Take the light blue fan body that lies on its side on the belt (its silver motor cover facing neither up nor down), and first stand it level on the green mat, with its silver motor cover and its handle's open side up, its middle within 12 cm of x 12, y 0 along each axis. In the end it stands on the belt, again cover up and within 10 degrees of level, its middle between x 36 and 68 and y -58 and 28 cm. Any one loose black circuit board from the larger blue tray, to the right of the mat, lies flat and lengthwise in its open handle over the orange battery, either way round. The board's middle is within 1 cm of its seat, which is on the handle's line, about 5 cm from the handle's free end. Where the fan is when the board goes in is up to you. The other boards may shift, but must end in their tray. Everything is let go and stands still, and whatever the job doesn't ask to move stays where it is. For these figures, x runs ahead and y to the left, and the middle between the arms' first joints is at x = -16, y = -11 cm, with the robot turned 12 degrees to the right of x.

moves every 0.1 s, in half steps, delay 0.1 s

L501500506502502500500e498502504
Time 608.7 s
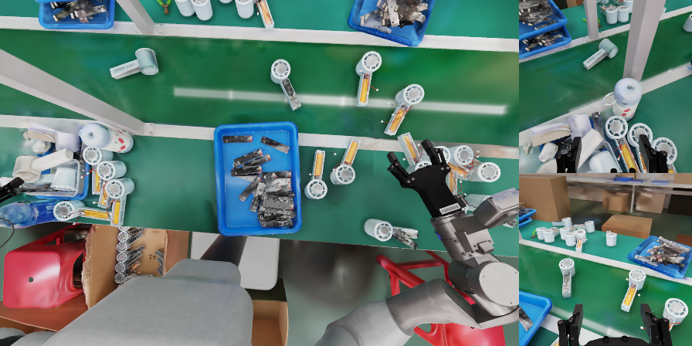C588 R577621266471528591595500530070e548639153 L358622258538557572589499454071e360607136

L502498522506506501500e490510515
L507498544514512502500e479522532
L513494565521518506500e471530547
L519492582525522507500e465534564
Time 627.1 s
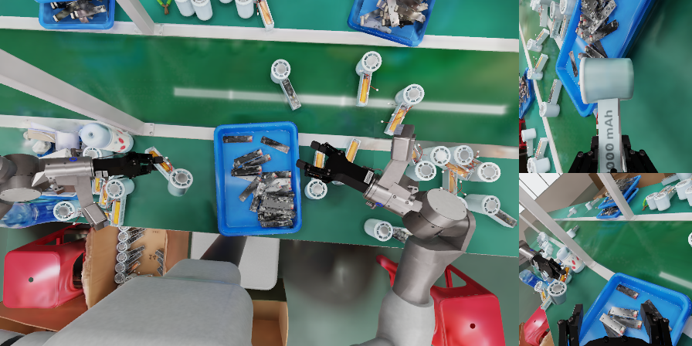C588 R524628266417528548555559560070e568625156 L431652264580559512452574453027e332592192

R428506488489488491500
R428504488491488493500e519490526
R428506488489488493500e521486530
R430512484489486489500
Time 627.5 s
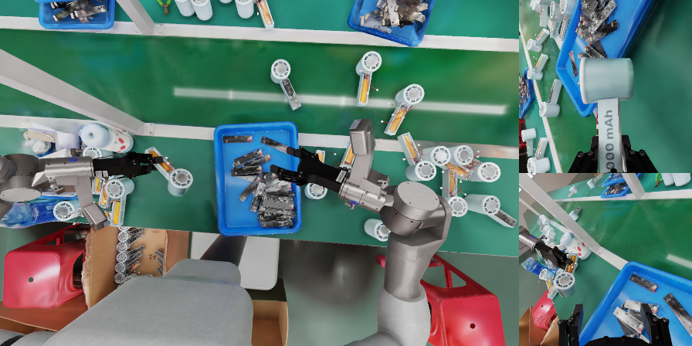C588 R510630263416537539554561558070e570625159 L431652264580559512452574453027e332592192

R428508486489486491500
R428502488491488491500
R428500490491488493500e524480552
R430506486489486491500e532468557
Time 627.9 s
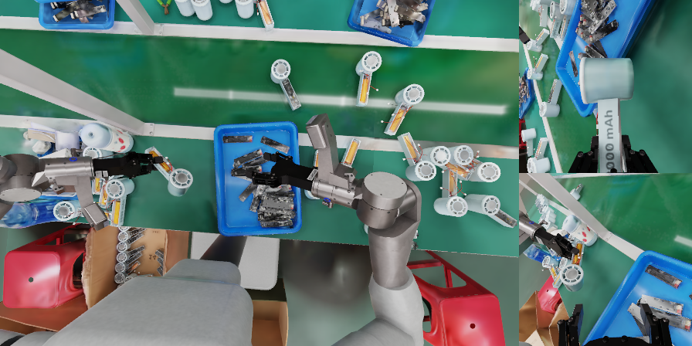C588 R494633260416547527553563556070e571626169 L431652264580559512452574453027e332592192

R432512487489488489500
R432508487491488489500
R430504486491486491500e504488574
R430504488491488491500e500486576
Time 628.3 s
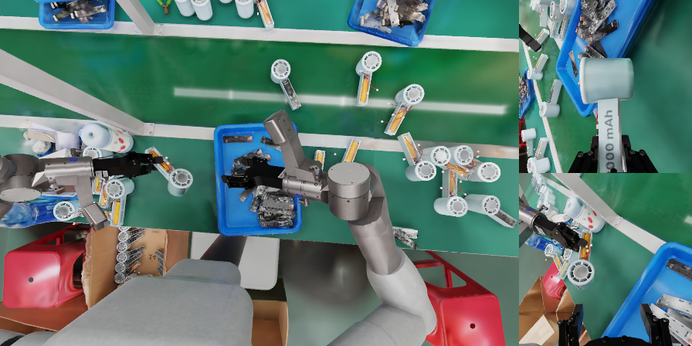C588 R482636257417554518554564555070e575623180 L431652264580559512452574453027e332592192

R433506491491488491500
R435506491491488493500
R441504492491490493500e492478573
R455502495493492495500e503468560
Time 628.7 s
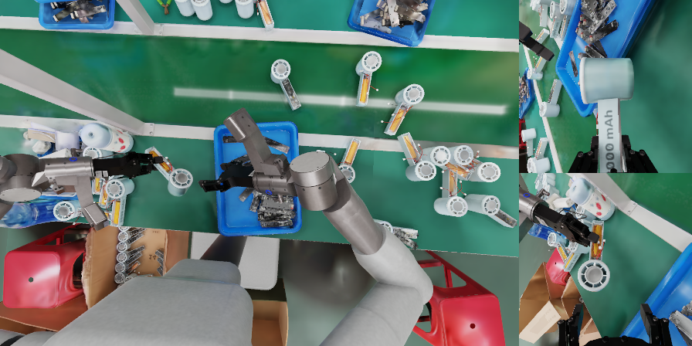C588 R467637254420560505553566553070e572622196 L431652264580559512452574453027e332592192

R470504497497494494500
R474504499497496494500
R473502497496496496500e498476538
R478500498496496498500e504470534
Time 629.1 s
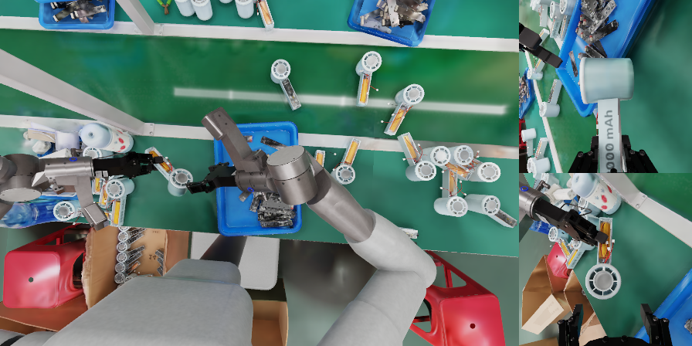C588 R460638253422562500553566553070e571618205 L431652264580559512452574453027e332592192

R486502500
R488500499500498498500
R490500499498498498500e502480520
R490500499e504474522
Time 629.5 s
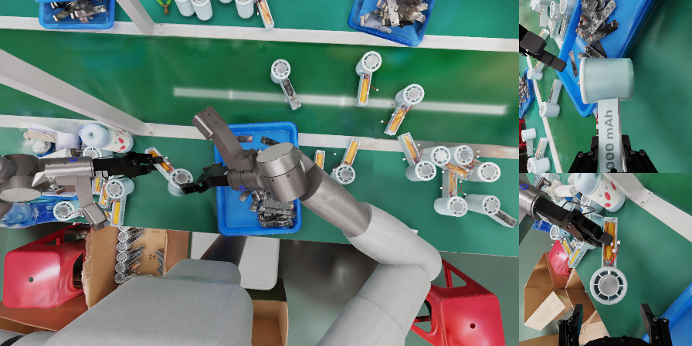C588 R457639252423563497553567553070e571614209 L431652264580559512452574453027e332592192

R492502501500498496500
R490502499
R492500501
Re503484510
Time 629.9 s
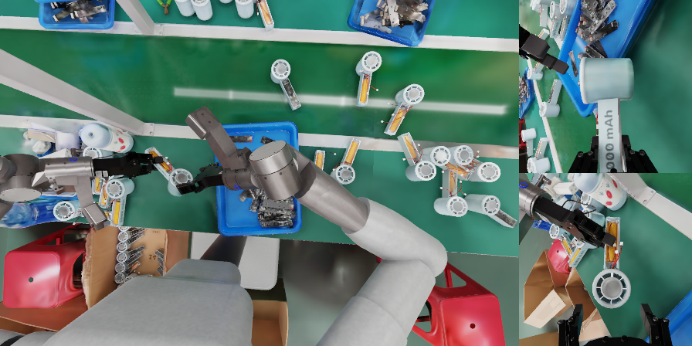C588 R455639252424564496553566553070e571611213 L431652264580559512452574453027e332592192

Re505484508
hold
hold
hold
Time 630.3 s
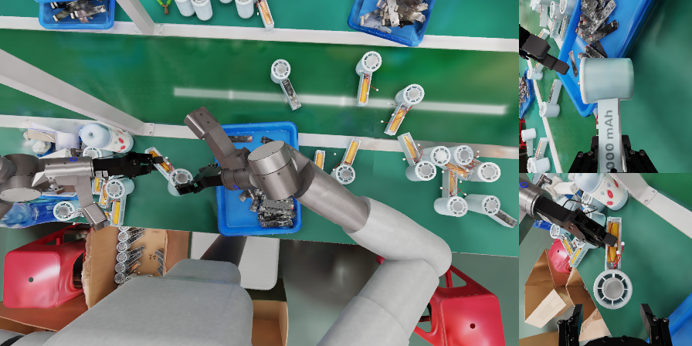C588 R455639252424564495553566553070e572610213 L431652264580559512452574453027e332592192

R488512501498502500500
R478522500498506498500
R470530497
R469526493498502500500
R473524495e489504511
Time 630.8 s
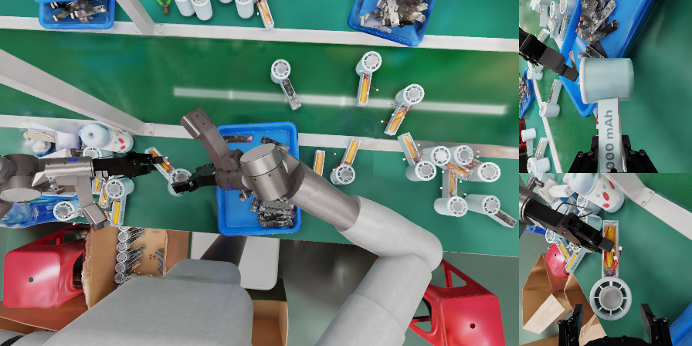C588 R451643253424565498555566551070e569612215 L431652264580559512452574453027e332592192

R479520496498502500500e493498511
R488512499
R490508499
R490508499
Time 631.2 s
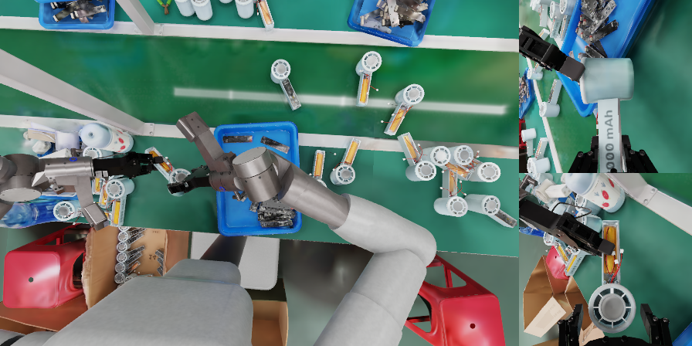C588 R447646252424565498555567550070e568613216 L431652264580559512452574453027e332592192

R490508497
R490510497
R492510499
R492510499
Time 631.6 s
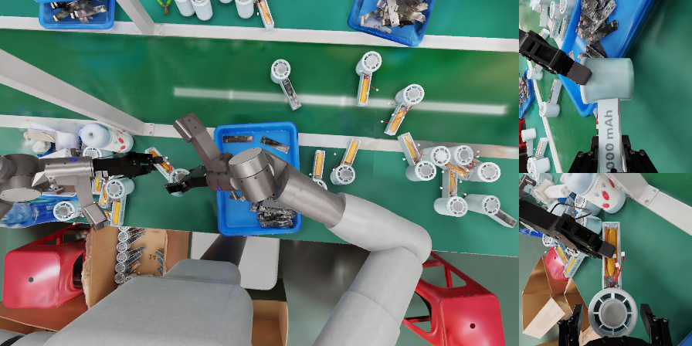C588 R445647252424565498555567550070e566614217 L431652264580559512452574453027e332592192

R492508499
R494504497498500500460
R498502496498500500460
R500502498498500500460
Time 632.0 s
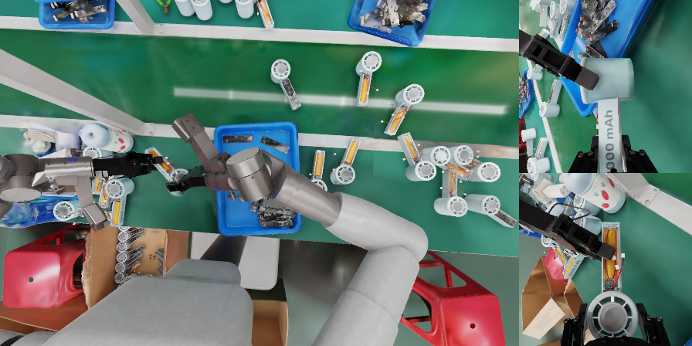C588 R444648253424565498556567550058e565614218 L431652264580559512452574453027e332592192

R500502498498500500460
R500502498500500500460
R500500498500500500460
hold
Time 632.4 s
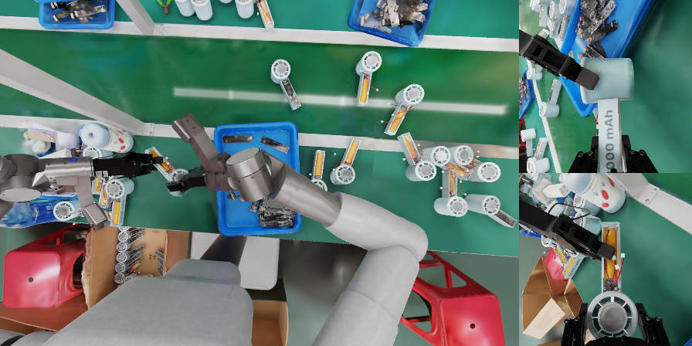C588 R444649252424565498556567549057e565614218 L431652264580559511452574453027e332592192

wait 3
L500500500500500500520
L500500500500500500520
L500500500500500500517
hold
hold
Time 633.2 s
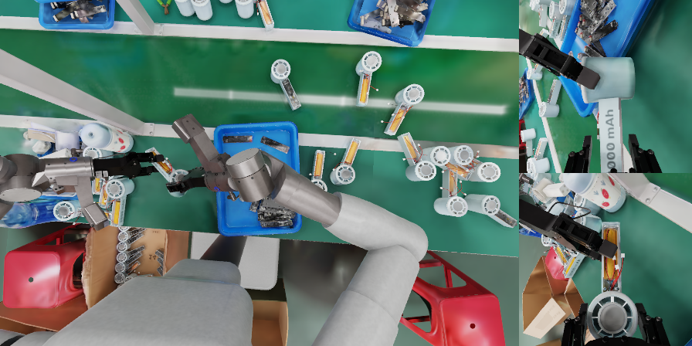C588 R444649252424565498556567549057e565614218 L431652264580559511452574453045e332590193

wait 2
L486490498
L473480497
L446468488
L423460480498502504500e534296532
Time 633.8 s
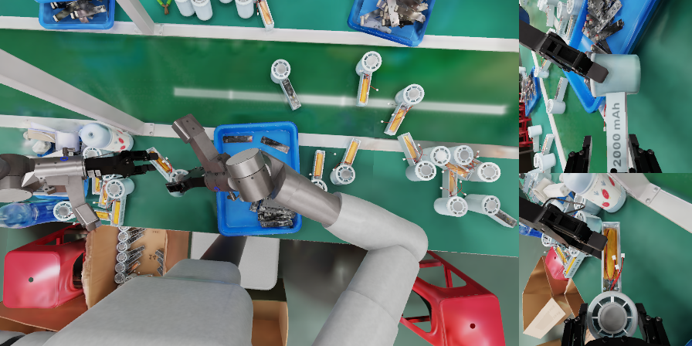C588 R444648252424565498556567549057e565614218 L428647264581557512454576454045e332577195

L398452483505496506500
L400444489510494501500
L404440488512494499500e519442432
L405438492514492496500e512468424
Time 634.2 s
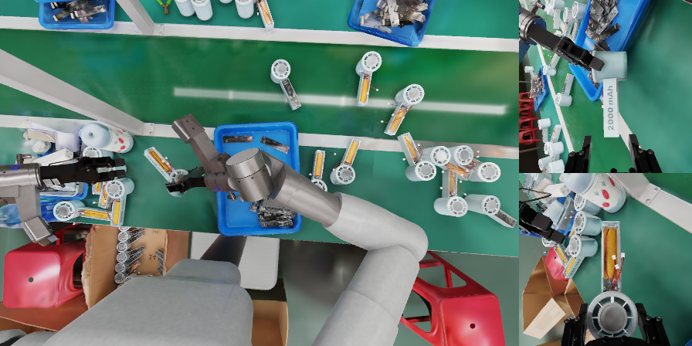C588 R444648252424565498555567549057e565614218 L411636260582556515455578456045e338547195

L409436494515492494500
L411440494514492496500
L433456495510494499500
L454470499508496499500e500508460
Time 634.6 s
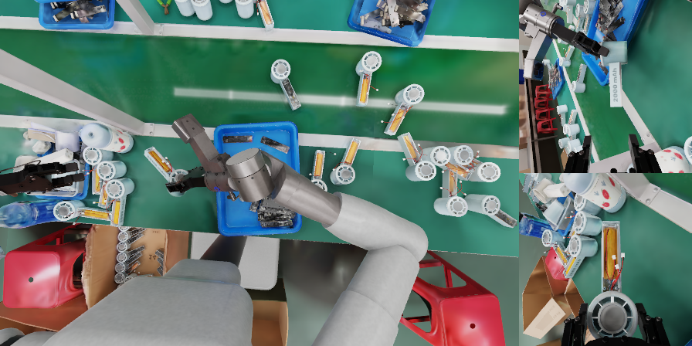C588 R444648252424565498555567549057e565614218 L395625258583551523460583462045e340542182

L478486498e497512476
L490494503
hold
hold
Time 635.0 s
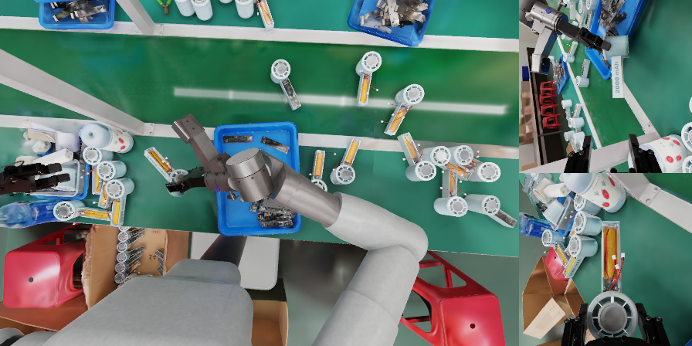C588 R444648252424565498555567549057e565614218 L391622257583550525460584464045e340543178

hold
R500504500504498498490
R502508498507496493490
R502516496517490486490
R501518494524486481490
R501520492526486479490
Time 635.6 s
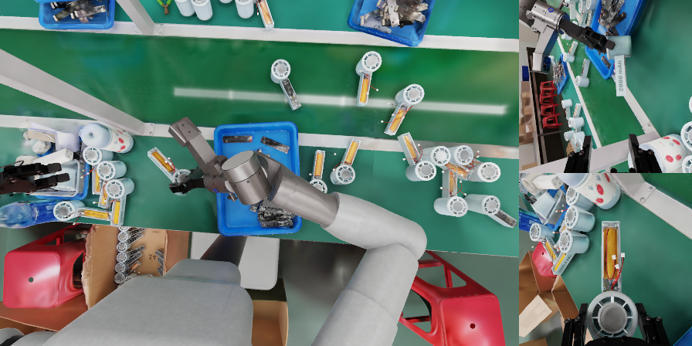C588 R445651252428569500558560555057e564614218 L390622258583550525460584464045e340543178

R501520490526486479490
R501520490526484479490
R501520492526484479490e487480528
R499520492526486479490e485478530
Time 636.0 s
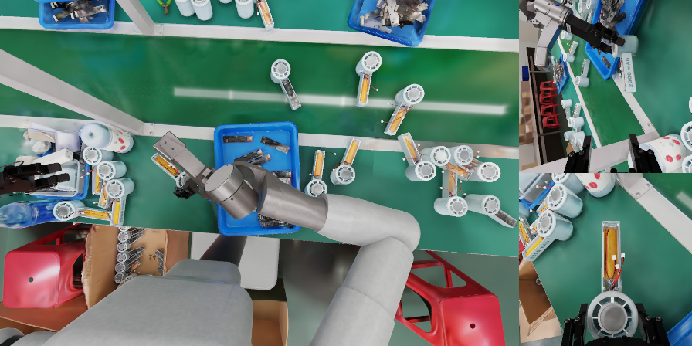C588 R446657251441580508560537571057e561613223 L390622258583550525460584464045e340543178

R501520494528486479490
R501520492528484479490
R501522490526484479490
R499520492519488486490e483484524
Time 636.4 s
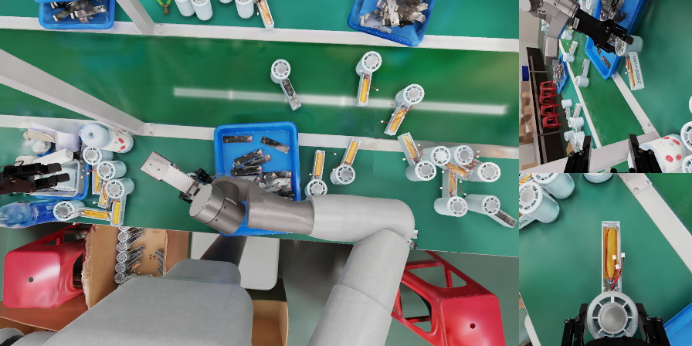C588 R448662250453586519556512582057e558611228 L390622258583550525460584464045e340543178

R497518494511492493490e490480519
R500512500507496493490
R498510498506498495490
R498508500504498498490
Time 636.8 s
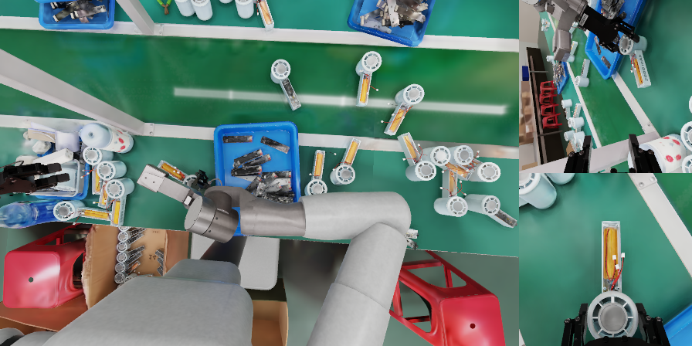C588 R448666249458587524553502585057e555609231 L390622258583550525460584464045e340543178

R500508500e499486508
R498510498e499484510
R500508502
R498508502
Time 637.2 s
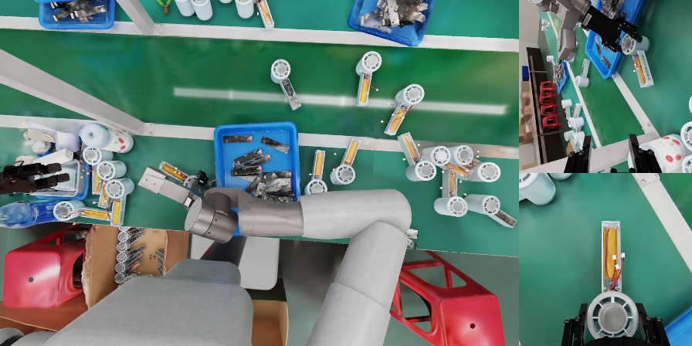C588 R448668249458588524552501585057e555607232 L390622258583550525460584464045e340543178

R498504502
hold
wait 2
R498504500
R498508500
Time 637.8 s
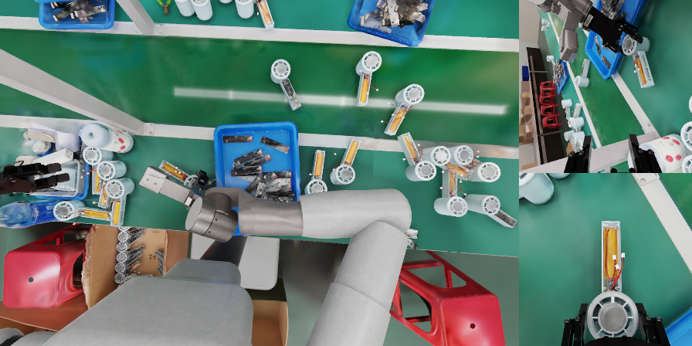C588 R448668249458587525552501585057e555607232 L390622258583550525460584464045e340543178

R500510498
R500506498
R500508498
R500510500
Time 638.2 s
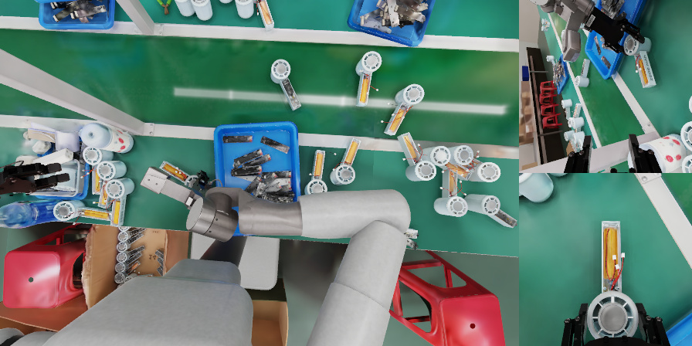C588 R447670249458587525552501585057e555608231 L390622258583550525460584464045e340543178

R500512500e498494504
R500508500e499492506
R500500500
hold
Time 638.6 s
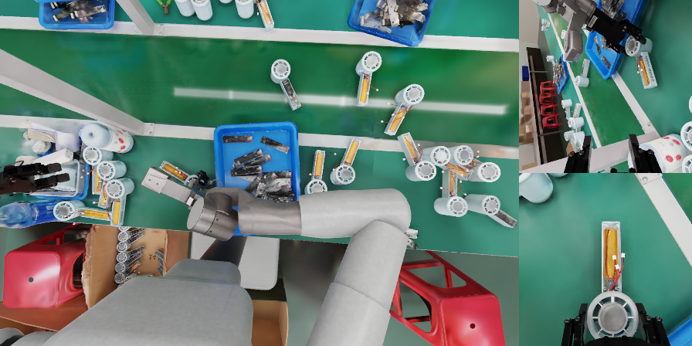C588 R447671249458587525552501585057e554607232 L390622258583550525460584464045e340543178

hold
hold
R500502500500500500514
R500502500500500500514
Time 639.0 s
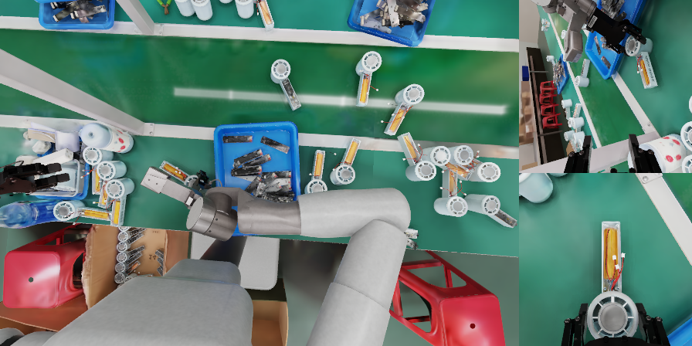C588 R447671249458587525552501585057e554607232 L390622258583550525460584464045e340543178

R500500500500500500512
hold
hold
hold
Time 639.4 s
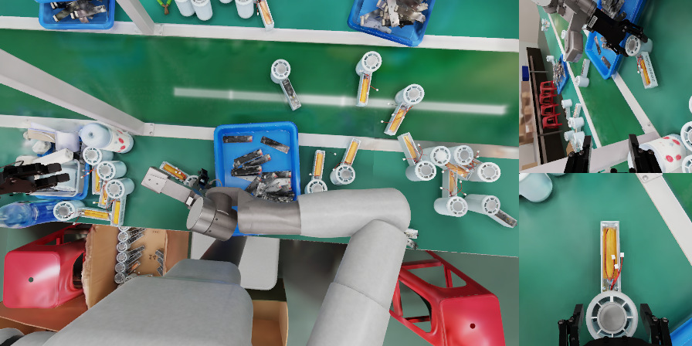C588 R447671249458587525552501585069e554607232 L390622258583550525460584464045e340543178

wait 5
R504484500
R508468499
R523450508
R534440514
R547452529502498498500
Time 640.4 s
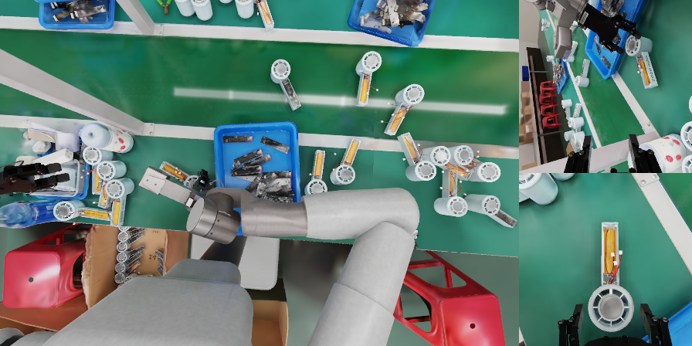C588 R449666248458587524552502586069e556604232 L390622257583550525460584464045e340543178

R557468538502496496500
R565484543499498494463
R565490543499498494463e542450479
R569498543499498494474e540448479
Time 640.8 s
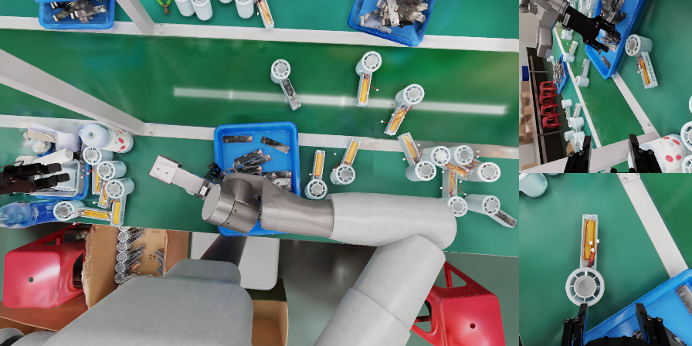C588 R460659254459589521549502587049e566596228 L390622257583550525460584464045e340543178

R571502542501498492492
R573506538499500492500
R570506534497498494500
R572506536497498494500e529458475
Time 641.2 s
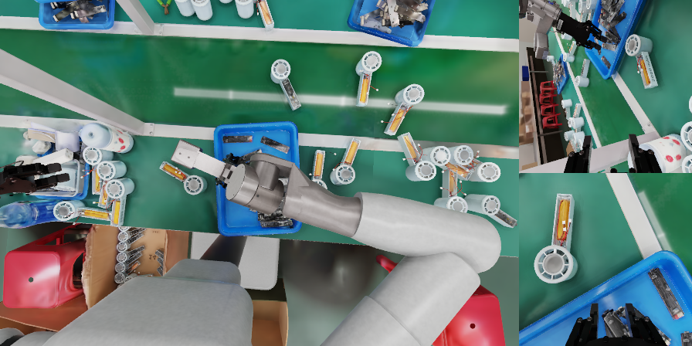C588 R471659260462590519546501589033e572589224 L390622257583550525460584464045e340543178

R573506538499500492500e524456477
R573504540501500492500
R570504536499498494500
R570504536497498494500
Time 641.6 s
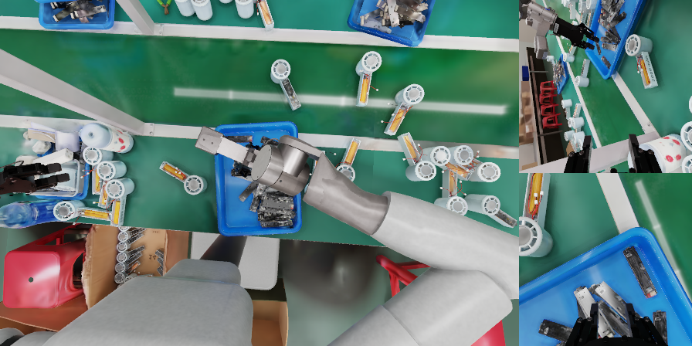C588 R486660267465592517544500590032e577582219 L390622257583550525460584464045e340543178

R573504538497498494500
R568510537499498494500
R560512532
R542510519500500496500
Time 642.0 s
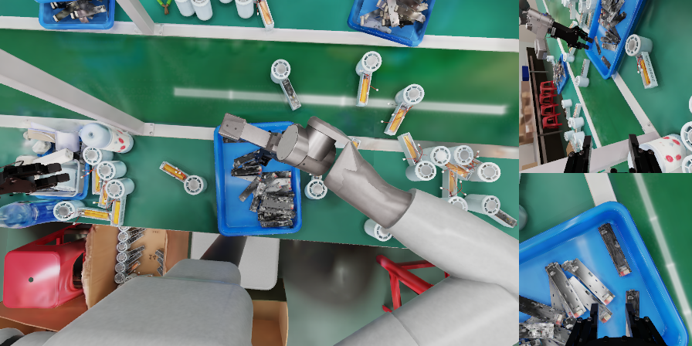C588 R499662274468594514541500591032e580577215 L390622257583550525460584464045e340543178

R534512516
R528514515500498496500
R527514511
R521510510
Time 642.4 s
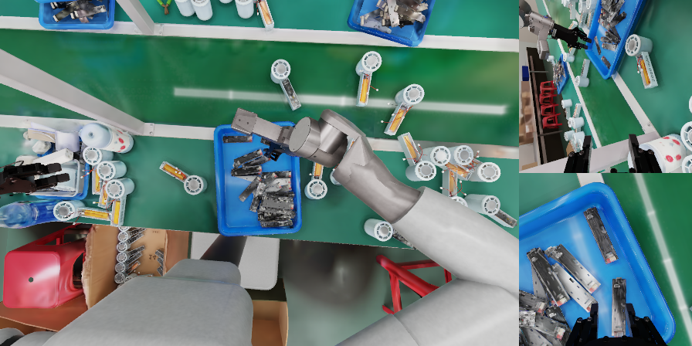C588 R505664277470594514540500592032e580576215 L390622257583550525460584464045e340543178

R517508508
R515506506498500498500
R513506505
R511506507
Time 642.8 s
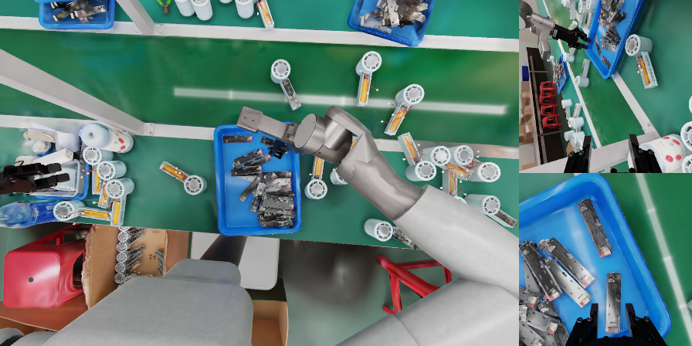C588 R508666278470595513540500592032e580576215 L390622257583550525460584464045e340543178

R511506507
R511506505
R508506503
R506504501
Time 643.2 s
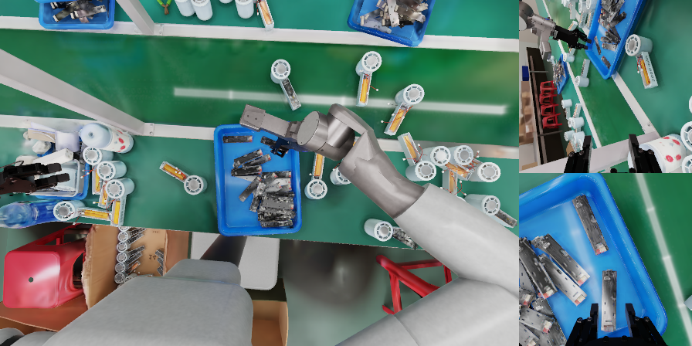C588 R510666279471595513540500592032e580576215 L390622257583550525460584464045e340543178

R504502502
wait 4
R502504500
R502508498
R502512496
R502514496
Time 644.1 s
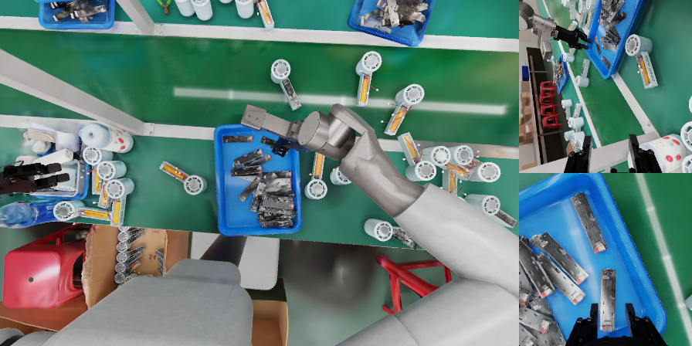C588 R510667279471595513540500592032e580576215 L390622257583550525460584464045e340543178

R502514496500502498500
R502512496
R501512494
R499512494
